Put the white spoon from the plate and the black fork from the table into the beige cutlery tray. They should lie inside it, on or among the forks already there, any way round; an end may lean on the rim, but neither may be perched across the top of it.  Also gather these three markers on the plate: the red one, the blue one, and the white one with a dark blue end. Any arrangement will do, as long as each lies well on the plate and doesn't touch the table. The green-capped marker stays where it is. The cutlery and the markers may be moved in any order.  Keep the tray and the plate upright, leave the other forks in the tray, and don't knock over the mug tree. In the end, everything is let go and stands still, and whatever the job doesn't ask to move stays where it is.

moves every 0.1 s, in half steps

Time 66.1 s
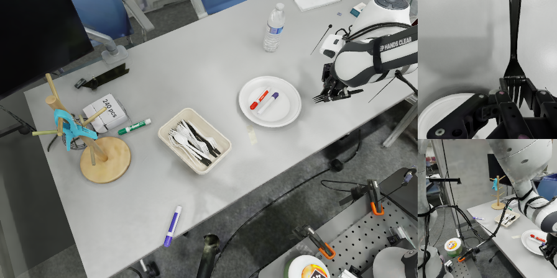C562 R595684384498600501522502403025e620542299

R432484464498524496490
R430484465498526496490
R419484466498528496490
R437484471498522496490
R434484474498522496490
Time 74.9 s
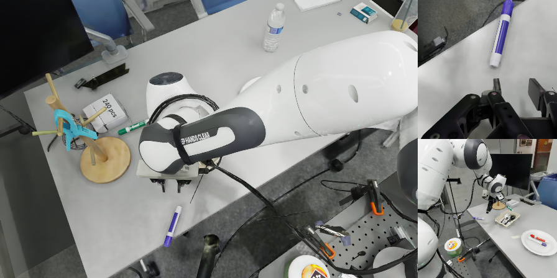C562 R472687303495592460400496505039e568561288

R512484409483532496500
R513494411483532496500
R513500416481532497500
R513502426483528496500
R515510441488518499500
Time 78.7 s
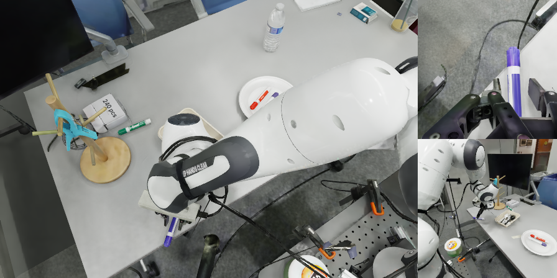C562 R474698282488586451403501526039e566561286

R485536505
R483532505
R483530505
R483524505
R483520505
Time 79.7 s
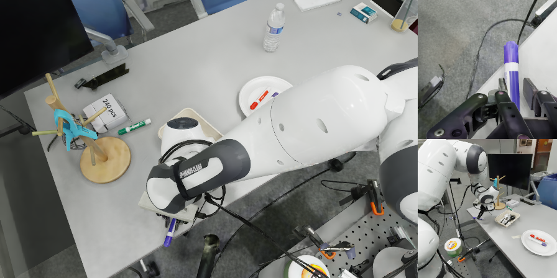C562 R472703282487586451403500526022e563565287

R501504502502498499473
R503502503501498497483
R505502502501498497483
R507502501501500497483
R507502501
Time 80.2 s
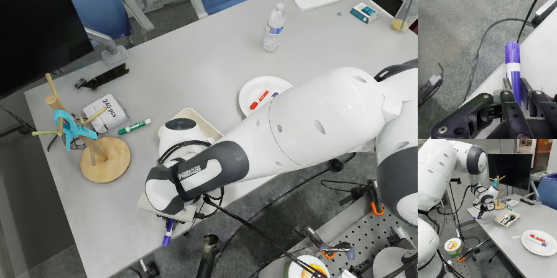C562 R472703282487587452403500524017e563565287

R507502501
R507502501
R507502501
R507476501
R507452501
R507408501
R505364496
R506376493
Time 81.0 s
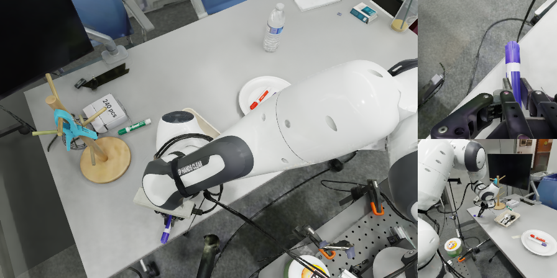C562 R471698284488587452403501525017e564563286

R510406489
R519446487
R522474486
R519484487
R515484489
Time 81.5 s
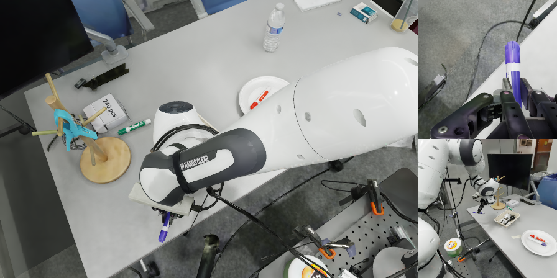C562 R471689283488587452403501525017e568557283

R511480491
R506480493
R504484494
R500492496
R498498496
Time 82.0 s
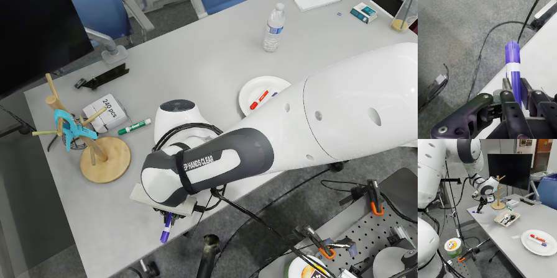C562 R473686283489587452403501525017e570555282

R497502497
R495504498
R495504498
R494504501
R494504501
R495504502
R495504502
R495504502
R494504501
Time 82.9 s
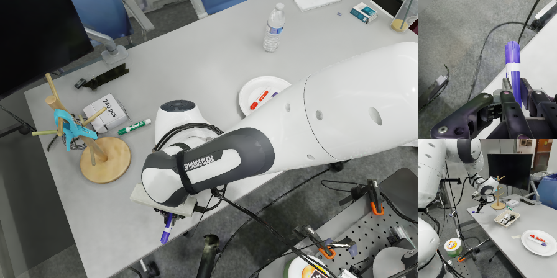C562 R473686282489587452403501525017e570555282

R494502501
R494502501
R494500501
R495500502
R495500502
R496500502
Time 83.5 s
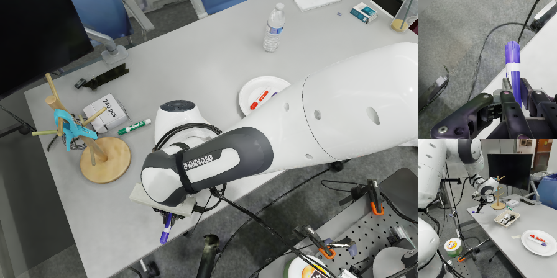C562 R473686282488587451403501525017e570555283

hold
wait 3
R519494522500502500490
R537486545500504500490
R553478562500506500490
R569476572500506500490
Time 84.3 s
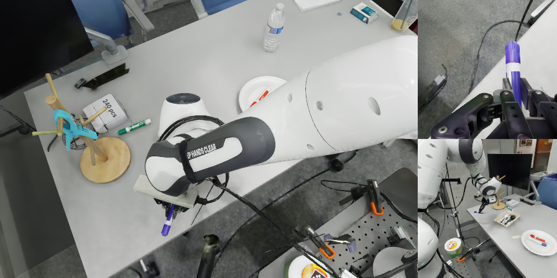C562 R474686289486587452404500528017e571555285

R582472571500506500490
R591470567501506497490
R577472545
R578476542501504497490
R578480544499504498490
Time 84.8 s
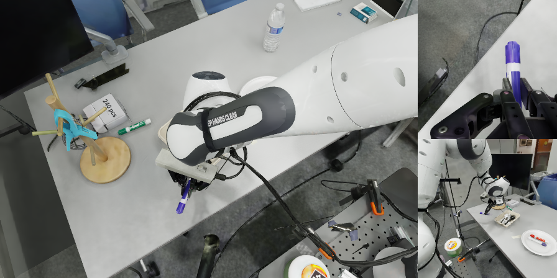C562 R484684302483587453406500533017e577552288

R585484554499506498490
R576484543
R577484547499504498490
R577484547499504498490
R581484554499506498490
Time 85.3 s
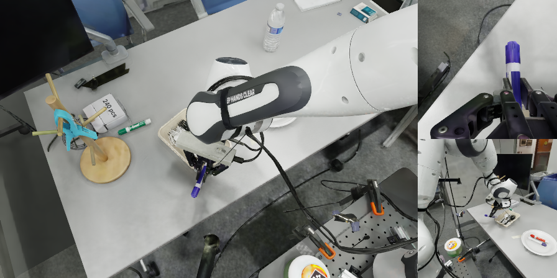C562 R494685314481587454407500537017e581550290

R570484539
R571484543499506498490
R574484544499506498490
R580484552499506498490
R570484539
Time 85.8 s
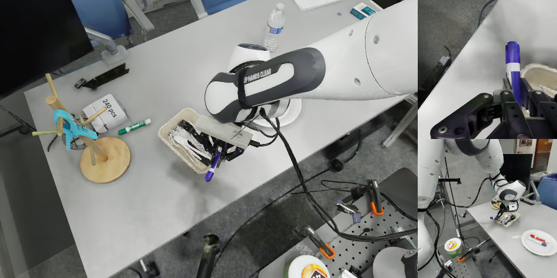C562 R505685326479587456409500542017e585549293

R571482541497504499490
R572484545497504499490
R575484552497506499490
R563484540
R565484543497504499490
